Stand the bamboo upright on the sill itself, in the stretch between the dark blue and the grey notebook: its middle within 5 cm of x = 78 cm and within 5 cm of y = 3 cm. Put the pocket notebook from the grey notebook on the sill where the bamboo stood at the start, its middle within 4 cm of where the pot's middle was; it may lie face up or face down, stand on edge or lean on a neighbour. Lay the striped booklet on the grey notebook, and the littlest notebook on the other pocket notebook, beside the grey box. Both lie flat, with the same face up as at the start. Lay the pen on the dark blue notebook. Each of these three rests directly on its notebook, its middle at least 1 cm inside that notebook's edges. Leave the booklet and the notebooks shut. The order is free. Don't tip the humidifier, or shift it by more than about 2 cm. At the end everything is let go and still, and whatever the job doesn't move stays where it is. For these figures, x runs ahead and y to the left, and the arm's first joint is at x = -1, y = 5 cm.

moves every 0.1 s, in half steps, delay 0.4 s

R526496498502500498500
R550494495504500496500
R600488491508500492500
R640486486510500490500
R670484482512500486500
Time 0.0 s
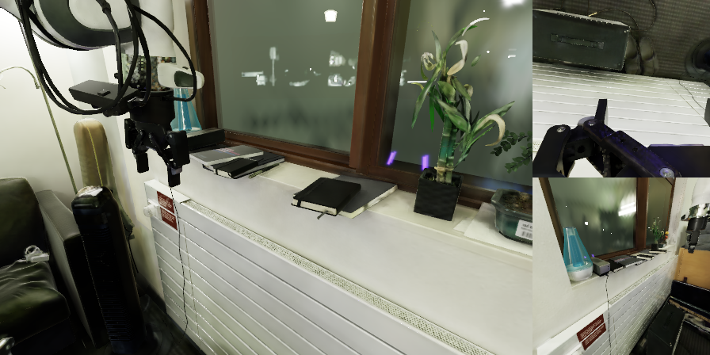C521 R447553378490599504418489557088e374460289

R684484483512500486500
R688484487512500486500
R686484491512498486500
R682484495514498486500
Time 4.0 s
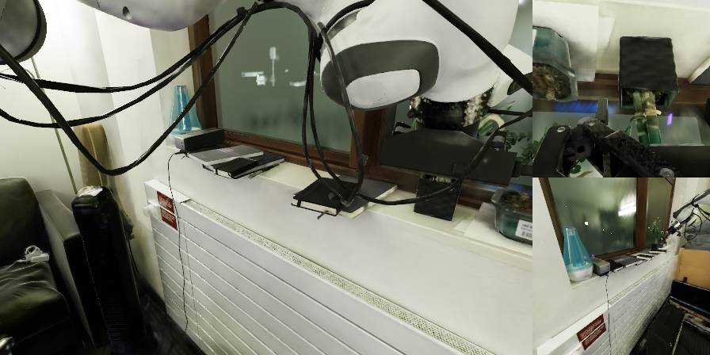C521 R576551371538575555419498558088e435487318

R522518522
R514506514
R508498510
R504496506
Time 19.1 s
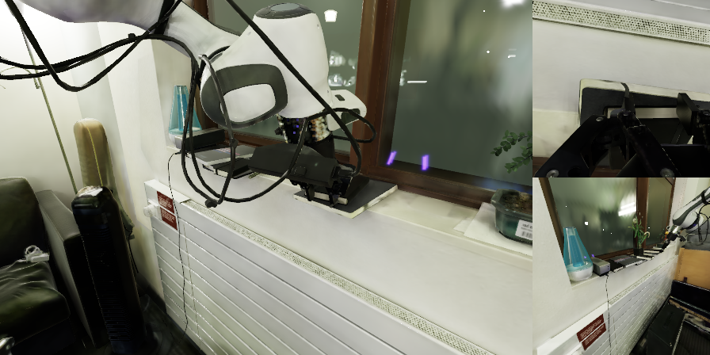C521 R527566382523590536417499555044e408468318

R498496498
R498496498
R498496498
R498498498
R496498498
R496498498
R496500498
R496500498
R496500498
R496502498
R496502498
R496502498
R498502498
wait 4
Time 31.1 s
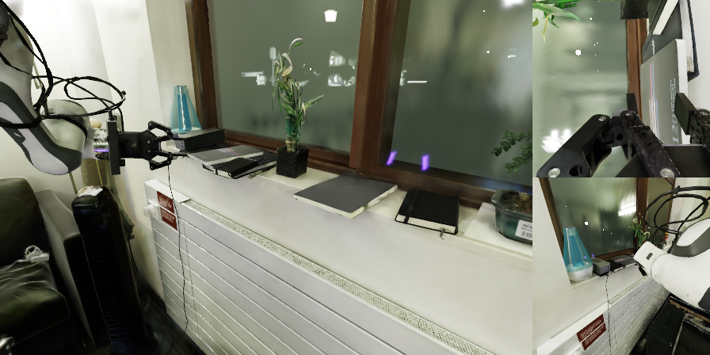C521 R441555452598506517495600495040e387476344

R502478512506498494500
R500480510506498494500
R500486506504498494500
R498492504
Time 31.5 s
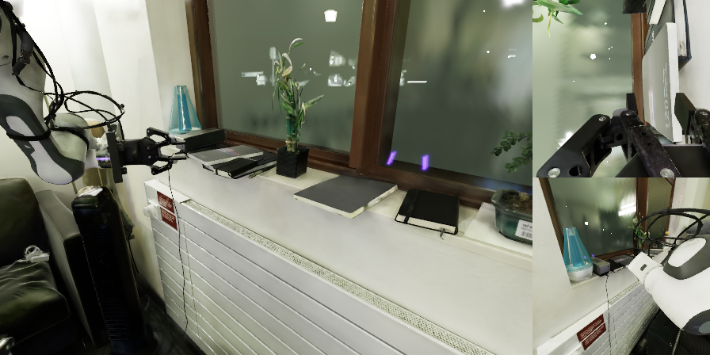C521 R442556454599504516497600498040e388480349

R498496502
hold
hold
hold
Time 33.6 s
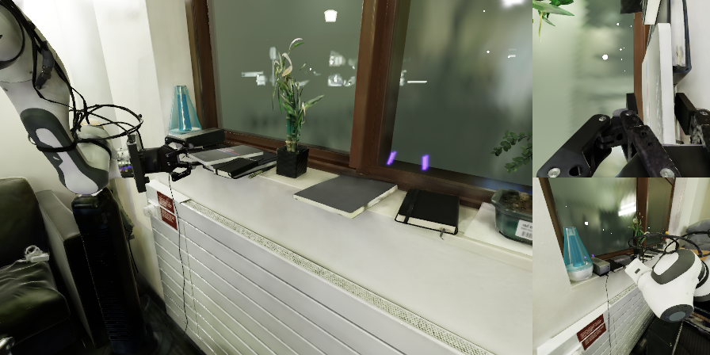C521 R454561457599498516502600501040e391485354

R504510508498498506463
R504506506498498504474
R504502502498500502484
R502500502500500502488
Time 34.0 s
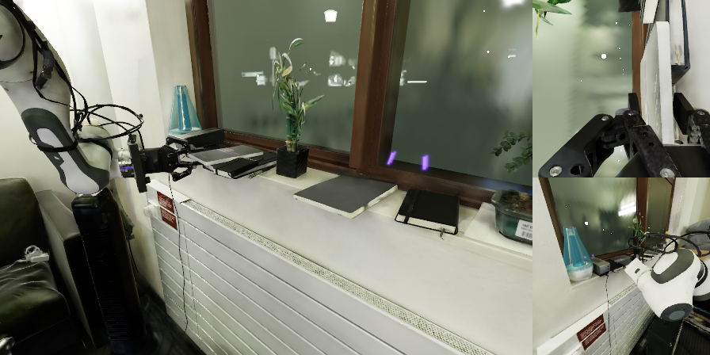C521 R454562457599499517501600501026e391485354

R500498500500500500488
R498498500500500500488
hold
hold
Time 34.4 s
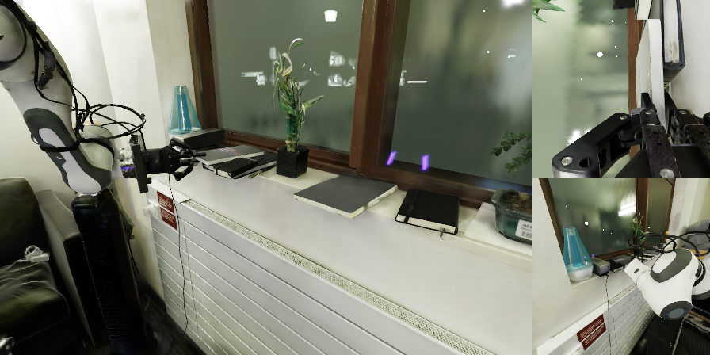C521 R455563458598501518499600501012e392485354

hold
hold
hold
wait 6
R498474496
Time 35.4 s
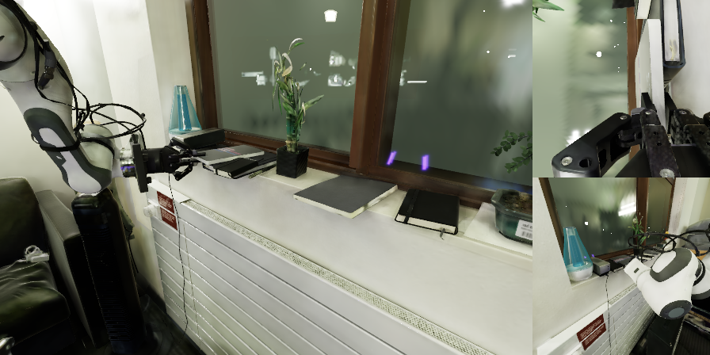C521 R454563458598501518499600500012e392485354

R496450494
R492422492
R490398486
R479398462
R469410440
R451436403
R440456375
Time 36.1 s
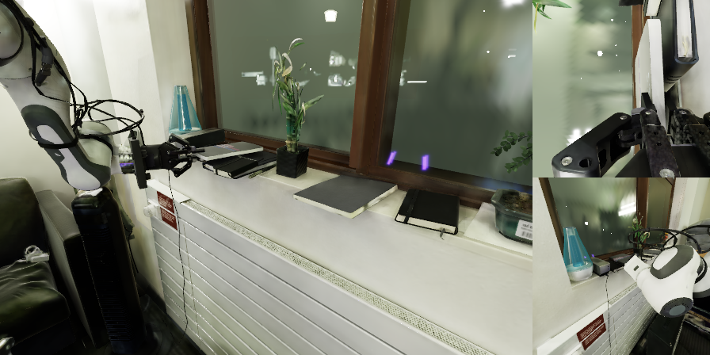C521 R453556459598499519500600500012e391483351

R444470355
R454472341
R484474336
R510474334
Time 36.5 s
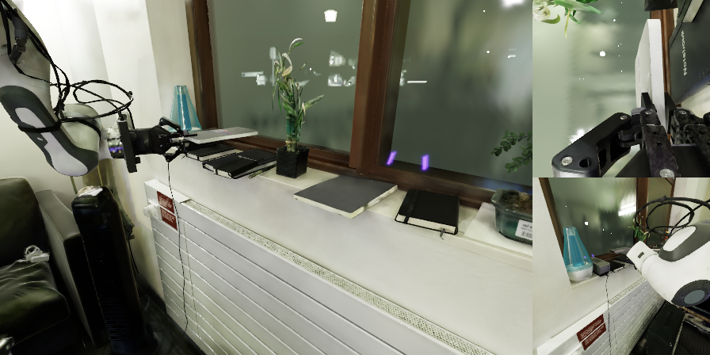C521 R447546451598501518500600500012e387474342

R544476337
R570480337
R590480337506502504490
R598480343
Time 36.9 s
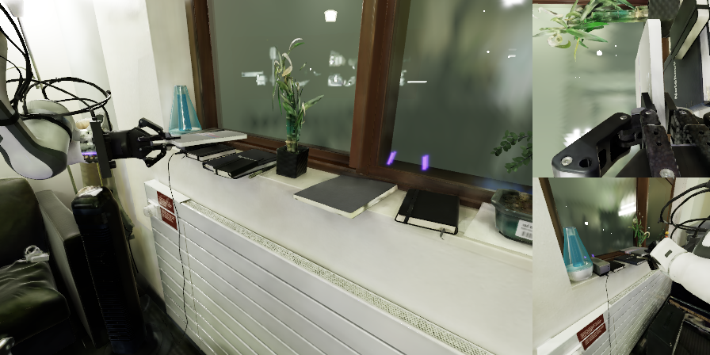C521 R443545434598500519500600498012e383468330

R602480351506498500490
R604482359506500500490
R608486367506500500490
R612488376508502502490
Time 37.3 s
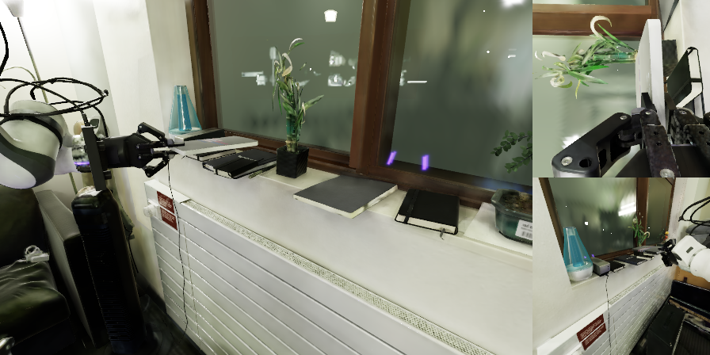C521 R457545411599501516499600497012e380462315

R616490384508502502490
R616490388508504500490
R613492404508504500490
R611496418508504500490
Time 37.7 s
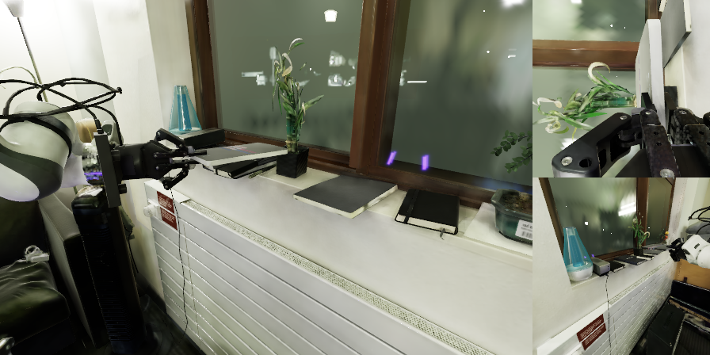C521 R473546394599501516500600497012e379460305

R609500446508502500490
R608506470508502502490
R610512504508500502490
R614518528508500502490
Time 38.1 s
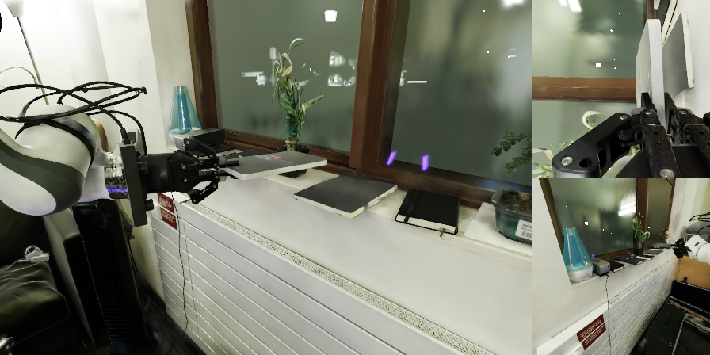C521 R491547379599501513500600497012e381460302

R609524542508500500490
R605532547506500500490
R583540539506500500490
R564544531506500502490
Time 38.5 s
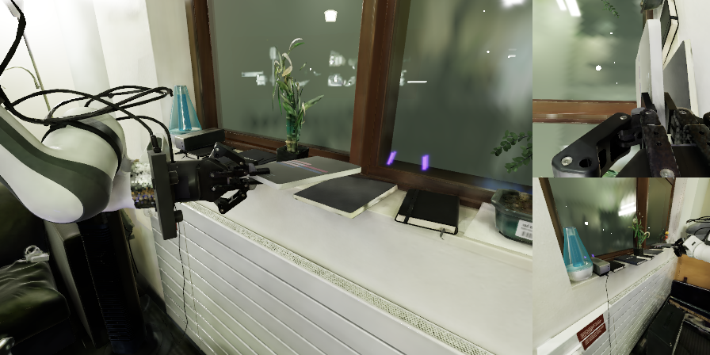C521 R505548374599501512500600497012e387461306

R542548519508500500490
R528546510508500500490
R520534504508500498490
R516522500506502494490
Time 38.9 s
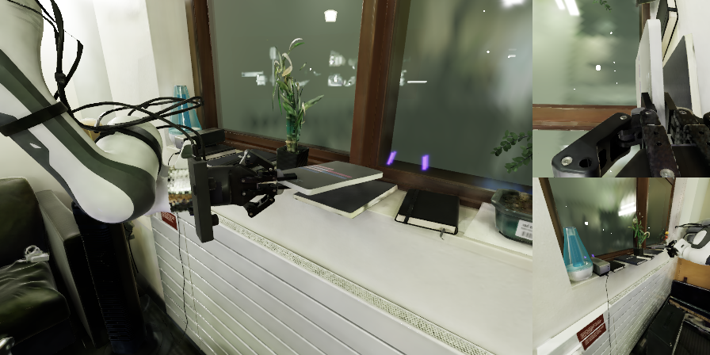C521 R516555380599501512499600497012e396464315

R516510500506502494490
R512512500506502494490
R510508502506500496490
R508506502506500496490
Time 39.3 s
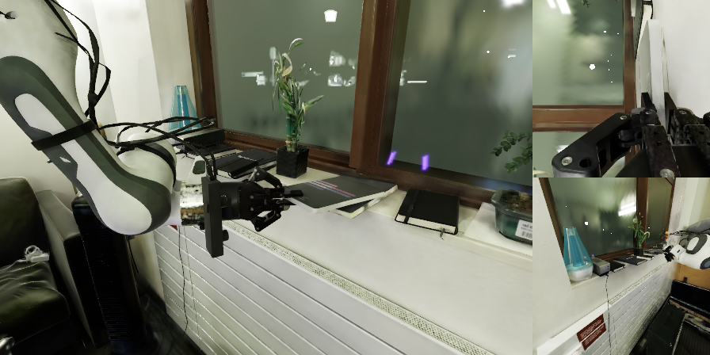C521 R518563381599503513497600498012e401467320

R508502502
R506500502
R506498502
R506498502
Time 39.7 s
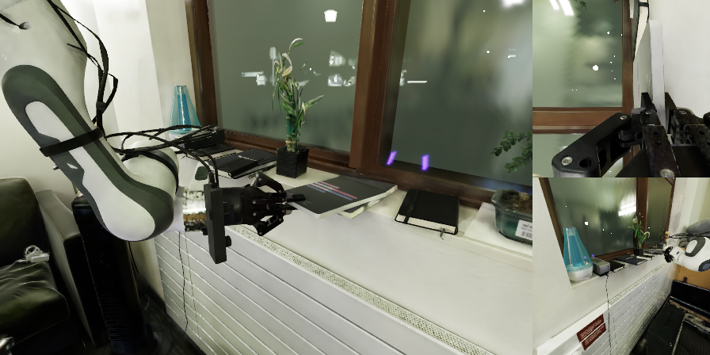C521 R518565381599502513498600498012e403468322

R506498502
R504498502
R504498500
hold
hold
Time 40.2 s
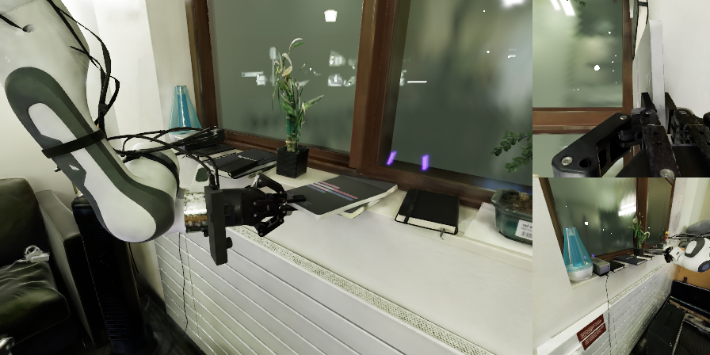C521 R519565381599501513499600500012e403468323

hold
hold
R498496500498500500524
R498496500498500500524
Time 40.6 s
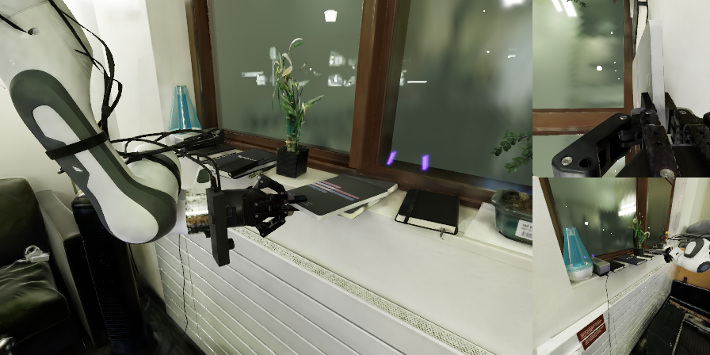C521 R519565381599501513499600501012e404469323

R498496500498500500524
R498496498498500500514
R470498494
R444498491
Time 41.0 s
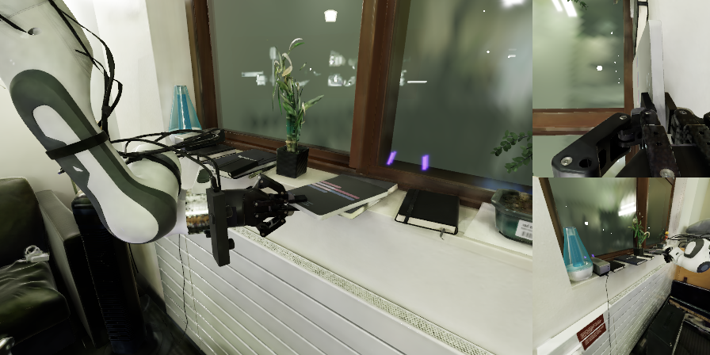C521 R520565381599501513499600501022e404469323

R416494489500500502500
R394486483502502504500
R390452496512508522500
R394420511519512538500
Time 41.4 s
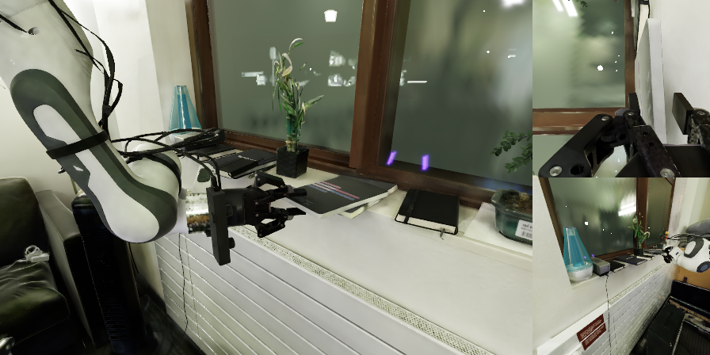C521 R518565382599500513500600501036e402468323

R400392529527512554500
R401372543531510562500
R405382557533510564500
R409402569535508566500
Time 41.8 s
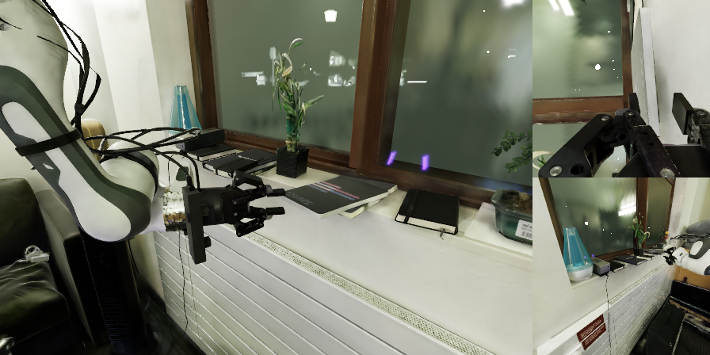C521 R506563383599507511493600505036e395465317

R423440573535506566510
R439472573535506566510
R455494573535506566517
R463506575535508566509
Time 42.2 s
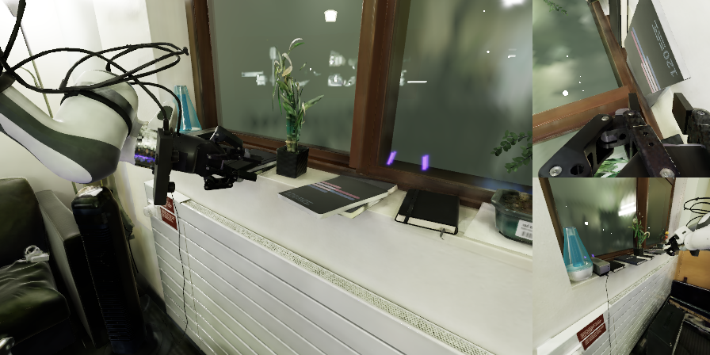C521 R493546391593535507464590524036e383460302

R467512582535508566517
R469518590535506566509
R471522596535506564517
R475524598535506564509
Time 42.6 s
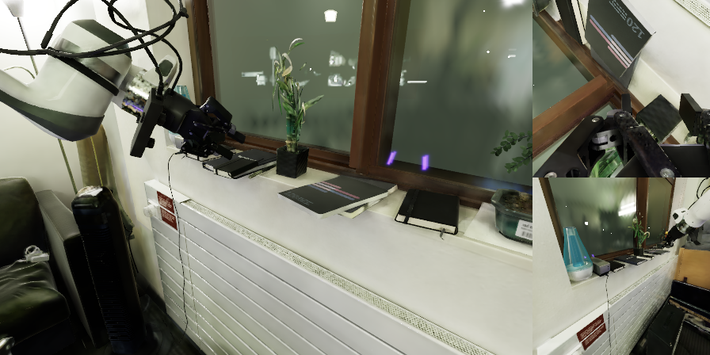C521 R483542401574566513436564544057e381460298

R477522598535508560516
R479520596535508558509
R485516580527506544510
R491512566522502534500
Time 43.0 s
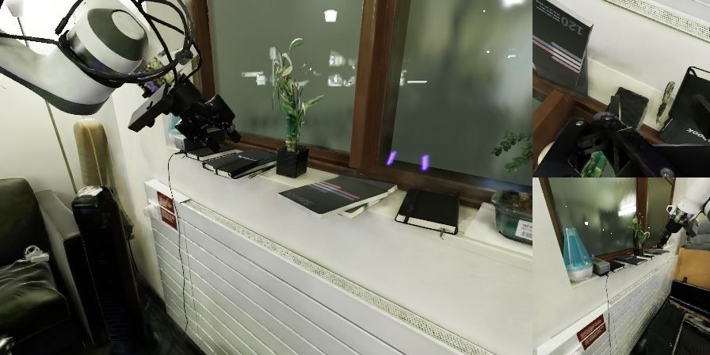C521 R477544411553582521424534555076e384460301

R497506546514500518500
R500502530508500510500
R502500520506498504500
R500498516
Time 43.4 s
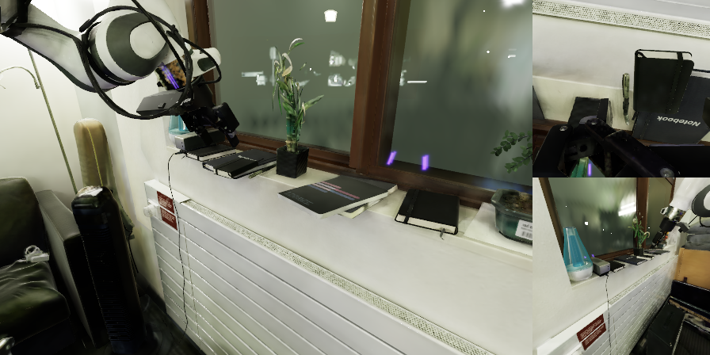C521 R474547421531590532421505562087e387461306

R500498514
R502498514
R502498512
R504500510
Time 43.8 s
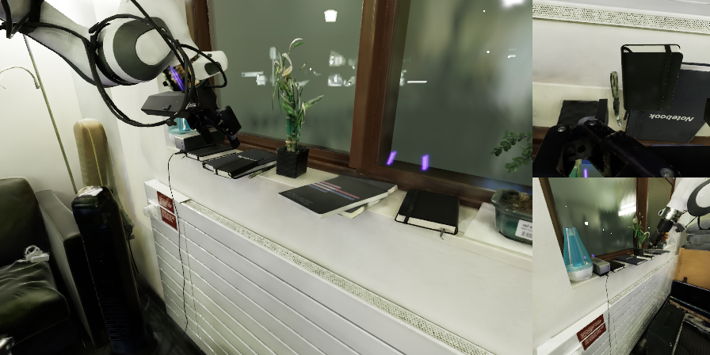C521 R474548423528590534421501562087e388461308

R502502506
R502502504
hold
hold
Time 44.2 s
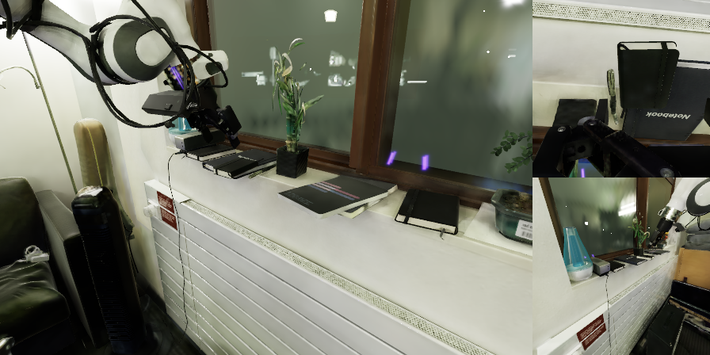C521 R473547424527590535421499561087e389461309

hold
hold
R506520504
R514542512500498500500
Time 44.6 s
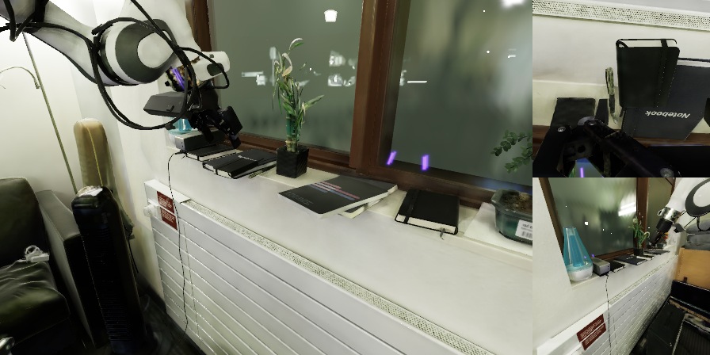C521 R474548425527589536421499561087e389462310

R520562518
R524576522498496500500
R522572524
R520562524
R518546522
R516534518
R510520512
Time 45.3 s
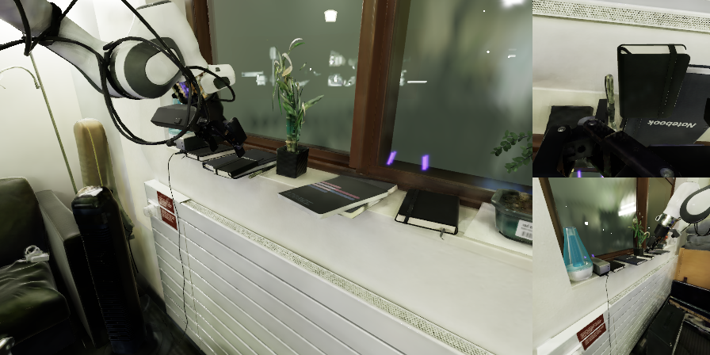C521 R476557428526590536420499560087e392463315

R506510508
R502502504
hold
hold
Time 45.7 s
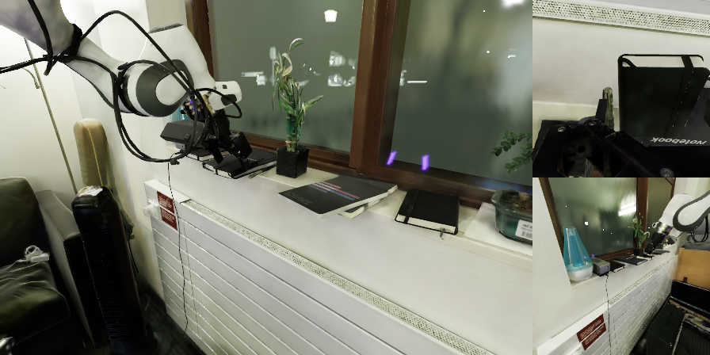C521 R479564430526590536420500559087e394465321

hold
R500500500500500502460
R500500500500500502460
R500500500500500500460
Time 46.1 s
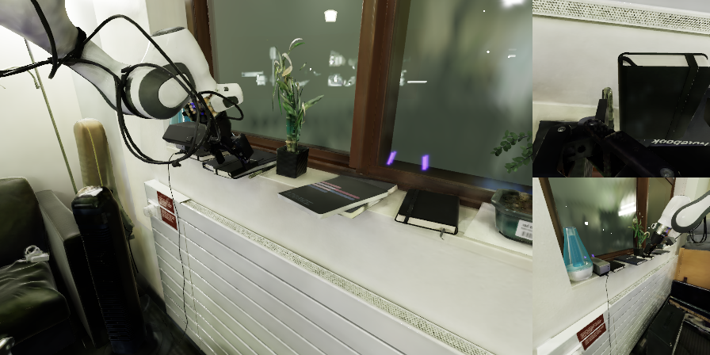C521 R479564431526590536420500559087e394466322

R500502498500500500460
R500502498500500500460
R500502498500500500460
R500502498500500500460
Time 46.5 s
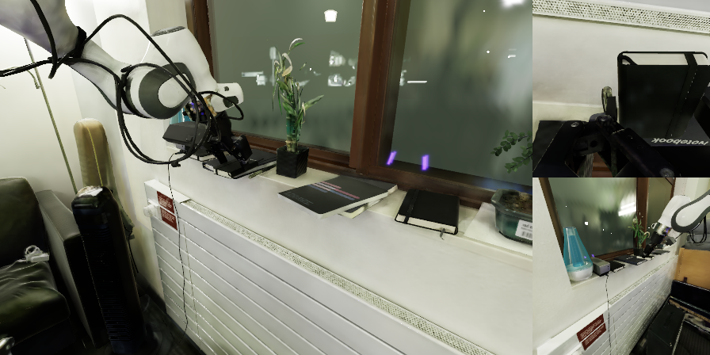C521 R479564431526589536420499559069e394466322

hold
hold
hold
hold
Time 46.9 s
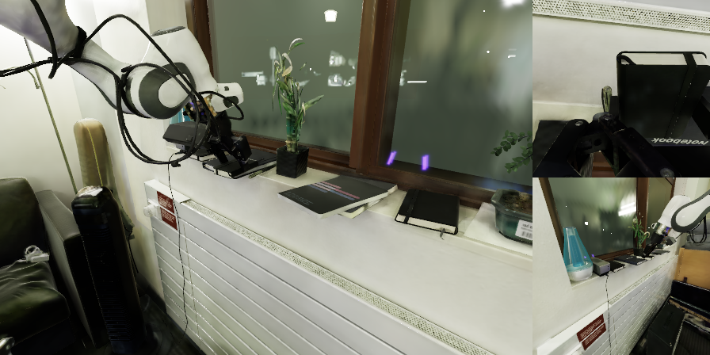C521 R479564431526589536420499560069e394466322

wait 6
R498476500
R496452504
R486432520
R476416536
R449422569
R431436599
R418454623
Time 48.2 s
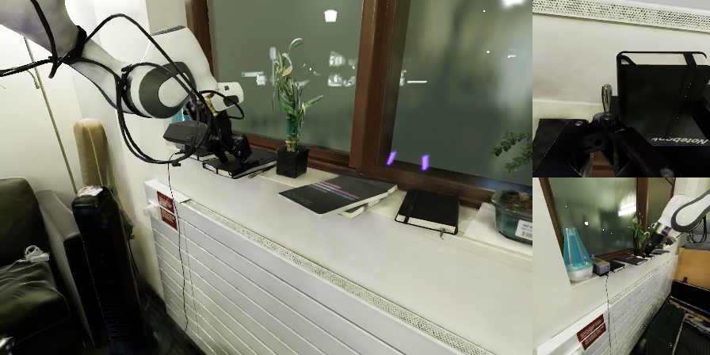C521 R479562432526589537419499559069e394465322

R420468635496504502490
R434482635494504500490
R448490631494506500490
R458496629494506498490
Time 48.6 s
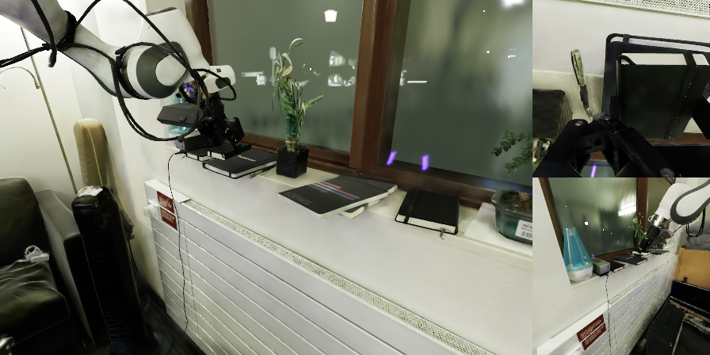C521 R470552444525589539418498558069e393466324

R460498629494506498490
R462502627494506498490
R462504625496506498490
R475520598496506496490
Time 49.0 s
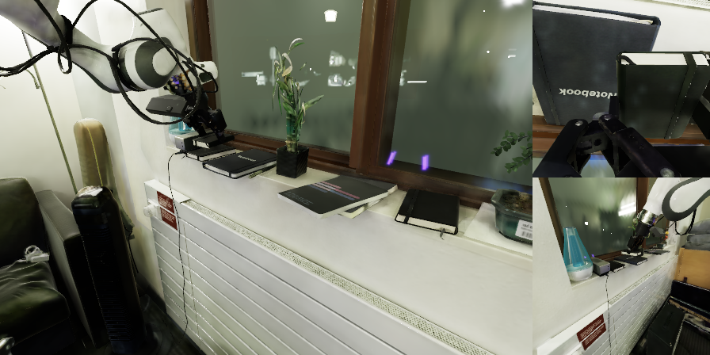C521 R459551462524589539418497557069e393470333

R487534570496506496490
R497542540496506496490
R504540520496506496490
R504530514498506496490
